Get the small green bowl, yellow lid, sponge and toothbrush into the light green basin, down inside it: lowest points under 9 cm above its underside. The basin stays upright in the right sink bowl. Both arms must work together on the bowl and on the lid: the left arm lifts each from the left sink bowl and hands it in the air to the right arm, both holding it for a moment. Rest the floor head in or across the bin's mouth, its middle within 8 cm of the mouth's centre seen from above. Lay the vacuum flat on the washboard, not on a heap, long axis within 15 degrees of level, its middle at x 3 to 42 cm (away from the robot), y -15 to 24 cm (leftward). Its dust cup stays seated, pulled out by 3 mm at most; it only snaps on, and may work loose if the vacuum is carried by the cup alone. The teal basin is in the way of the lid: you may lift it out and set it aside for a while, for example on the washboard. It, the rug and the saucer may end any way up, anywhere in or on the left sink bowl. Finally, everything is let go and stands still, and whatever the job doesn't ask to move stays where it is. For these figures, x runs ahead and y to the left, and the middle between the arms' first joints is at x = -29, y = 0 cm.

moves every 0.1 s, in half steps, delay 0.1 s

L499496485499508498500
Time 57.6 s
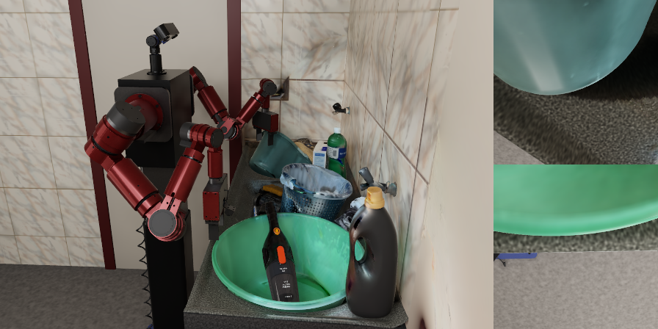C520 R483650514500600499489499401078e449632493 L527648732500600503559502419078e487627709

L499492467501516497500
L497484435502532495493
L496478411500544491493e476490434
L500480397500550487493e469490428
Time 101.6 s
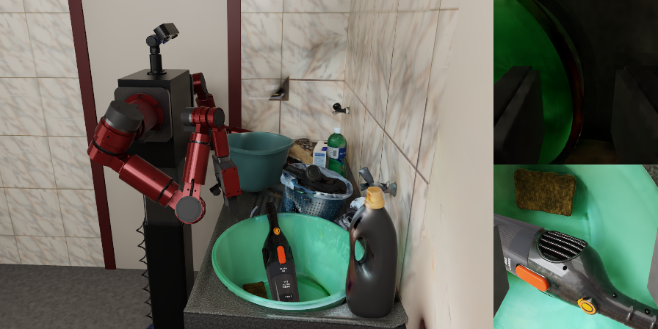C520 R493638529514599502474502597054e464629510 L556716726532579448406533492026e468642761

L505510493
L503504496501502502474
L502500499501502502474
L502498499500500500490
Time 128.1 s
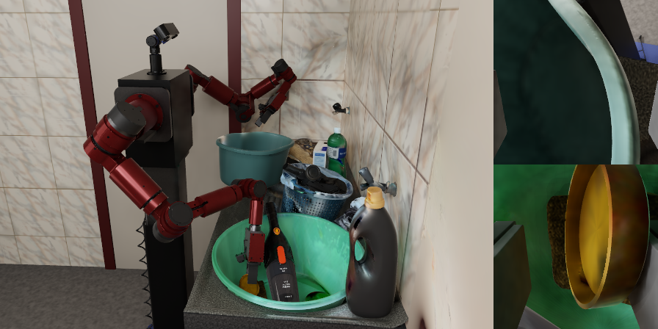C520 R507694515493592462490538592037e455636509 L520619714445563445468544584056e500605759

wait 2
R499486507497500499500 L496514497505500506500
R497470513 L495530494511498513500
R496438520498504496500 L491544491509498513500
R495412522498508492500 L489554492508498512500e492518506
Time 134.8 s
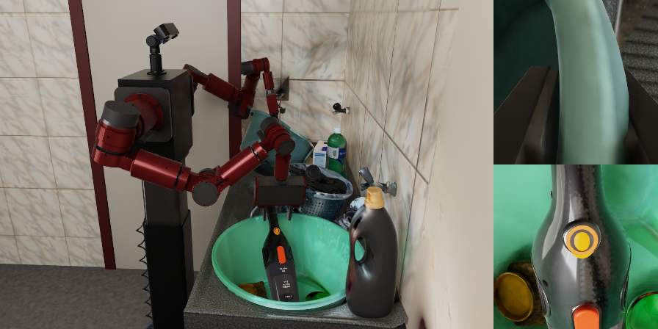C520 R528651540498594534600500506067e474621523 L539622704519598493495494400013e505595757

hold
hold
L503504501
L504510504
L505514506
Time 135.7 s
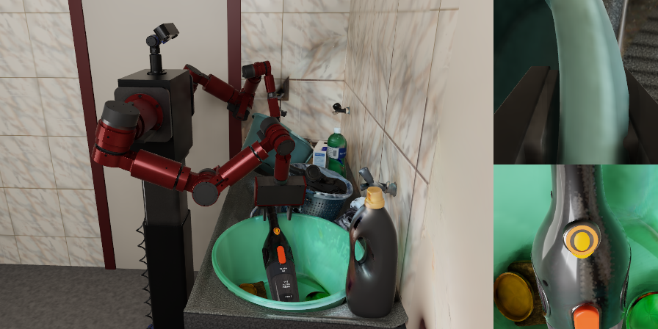C520 R528651540498594534600500506067e474621523 L541626706520598493494494400013e504597758

L508516507
L508514507503500501490
L506514508
L508514507
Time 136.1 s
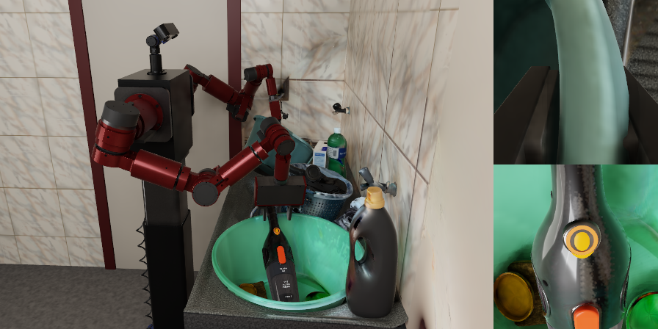C520 R528651540498594534600500506067e474621523 L543629707519598494494495400013e503598760

L508516507
L508516507
L508516507
L509516509502502499490
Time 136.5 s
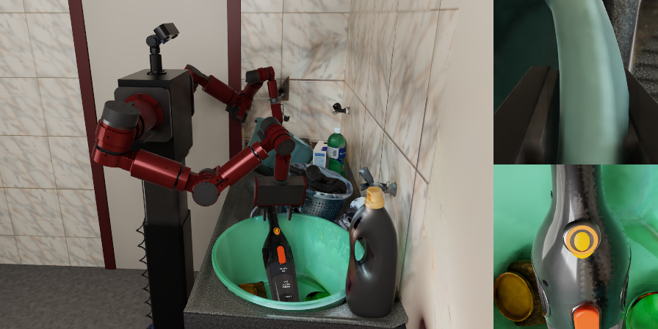C520 R528651540498594534600500506067e474621523 L545632709519598494494495400013e503600761

L506514508
L505514506
L505512506
L503506505500502500540
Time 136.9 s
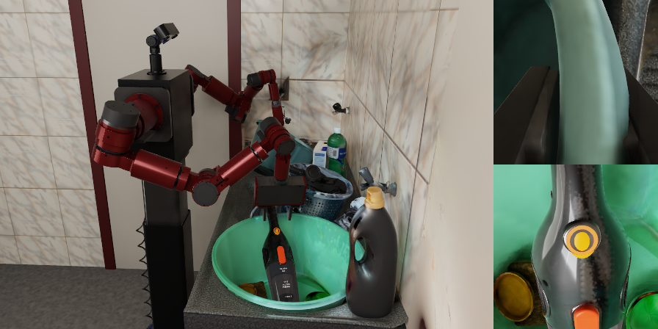C520 R528651540498594534600500506067e474621523 L546635710520598494494495400013e502601762

L501502502500502500540
L500502500500500500531
L500500500500500500510
hold
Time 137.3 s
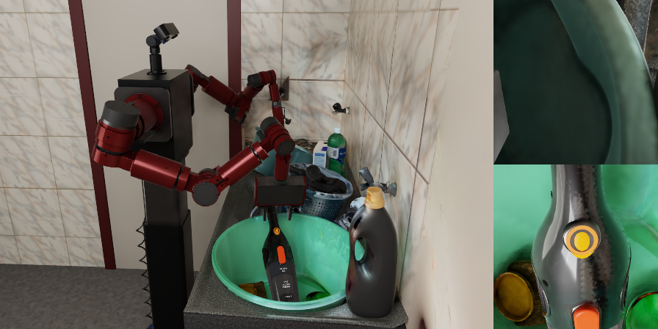C520 R528651540498594534600500506067e474621523 L546635710520598494493495400055e502601762

hold
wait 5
L501484502
L499468503
L499440503
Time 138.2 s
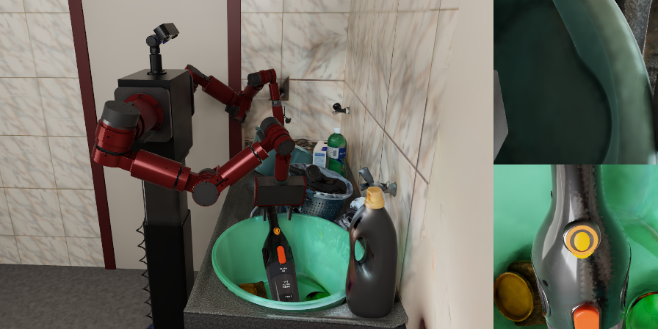C520 R528651540498594534600500506067e474621523 L546632711519598494493495400055e502599761

L499420503500502500500
L499430485498514496500
L498448470495524494500
L495474449492538493500
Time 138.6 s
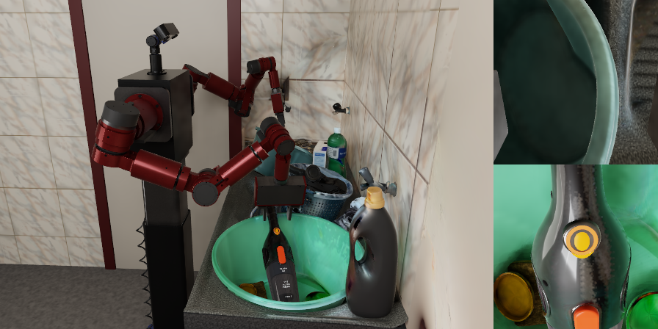C520 R528651540498594534600500506067e474621523 L545618708520598491483494402055e505593758

L492494430492548493500e507520465
L489504423492552493495e506530459
L488506417489556492495
L483510417491554491495
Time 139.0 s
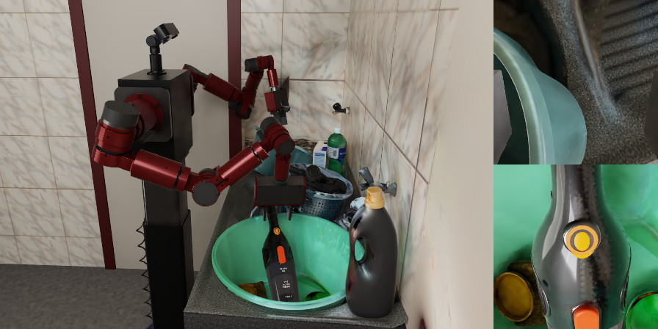C520 R528651540498594534600500506067e474621523 L544618692520595476445490417051e506595752

L480514416491554491500
L472518411492556493500
L464522406492554493500
L455526402489554492500e498534447
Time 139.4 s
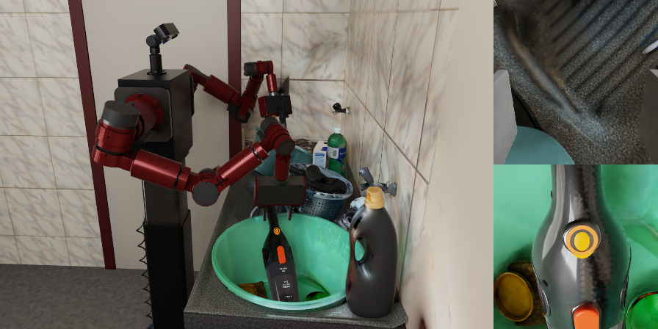C520 R528651540498594534600500506067e474621523 L538621672513592462415491449048e507599745

L448530401492554493500e496536442
L443534399492550493500
L439536401492546493500
L437538404493546495500
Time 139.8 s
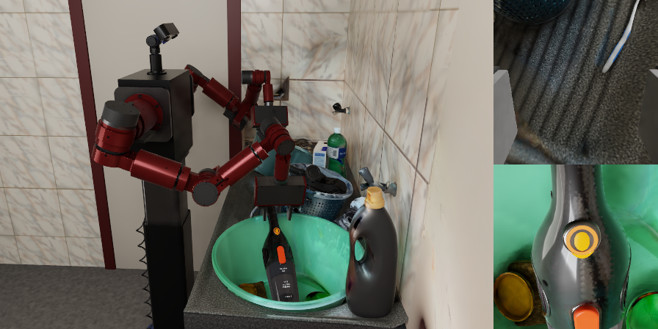C520 R528651540498594534600500506067e474621523 L526628651502589454401495486048e506606733

L438538406493544495500
L441536413494540496500
L445532420494538496500e477530431
L460522442496526496500e475530441
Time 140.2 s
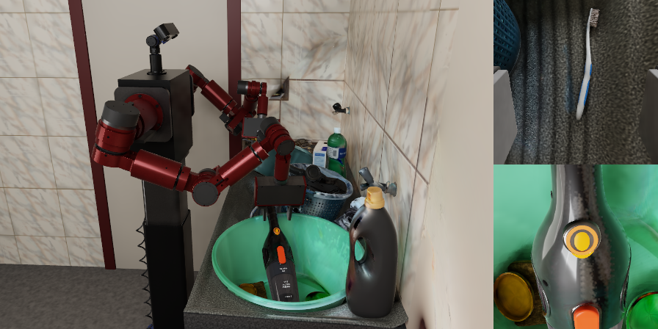C520 R528651540498594534600500506067e474621523 L514636632491586451402500518048e504610722

L469514460497516499500
L487506482498508501500
L496500496
L500500500
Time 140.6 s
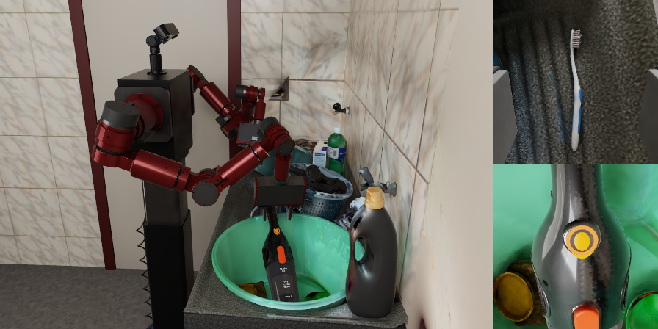C520 R528651540498594534600500506067e474621523 L511638627487586450403500525048e501614715

hold
L508514498e493510495
L524548499504498500500e476534478
L532594506511498504500e453558463
L519630515513500509500e436572456
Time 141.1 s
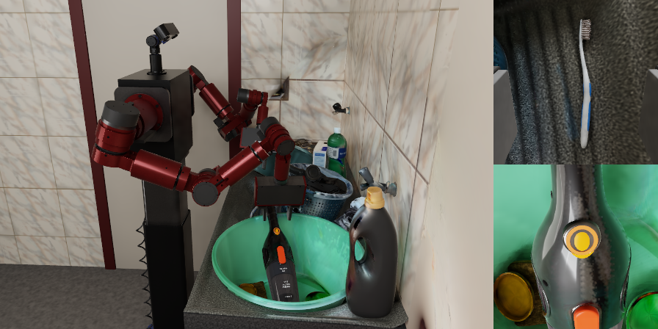C520 R528651540498594534600500506067e474621523 L516649628488588454403500524048e495619711

L490644525517502516500e428570458
L468630529518504518500e434554461
L465584520511504513500e454534476
L480532505504502507500e482514491
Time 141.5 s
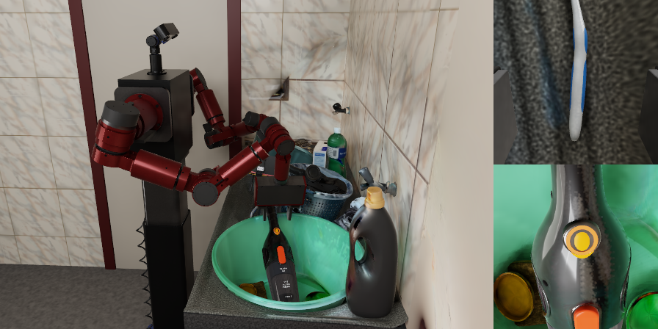C520 R528651540498594534600500506067e474621523 L513674634478591464404487526048e485630704

L496506500
hold
hold
hold
